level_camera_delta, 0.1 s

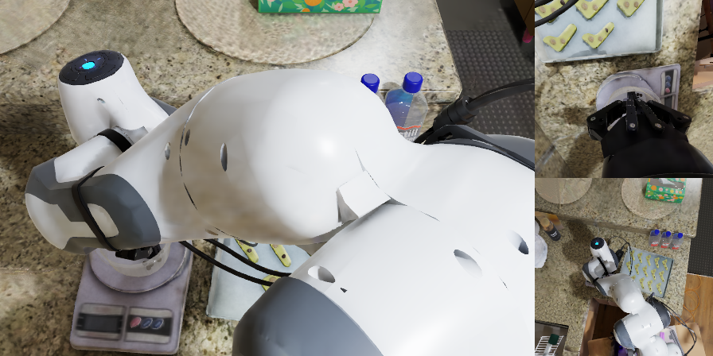R -154 765 436, 6 100 -5, -23 -4 -97, 4. Camera 812, 2 80 60, 100 -2 0

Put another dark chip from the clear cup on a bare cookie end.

R498481500500500500497
